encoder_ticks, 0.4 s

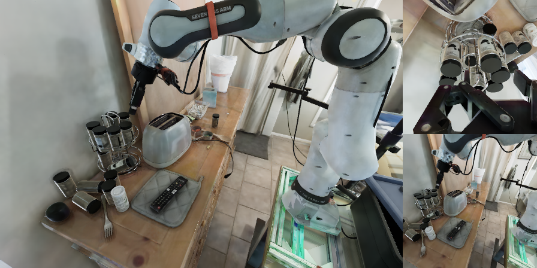R joints 14 12 2 -97 15 129 -37, 674 233 287, 28 30 -91, -72 69 0, 69. Camera 208 596 551, 37 -75 -55, -87 -48 6
2203,2181,2073,945,2223,3516,1624,69

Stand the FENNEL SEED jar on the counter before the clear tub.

2217,2214,2081,912,2229,3588,1619,69
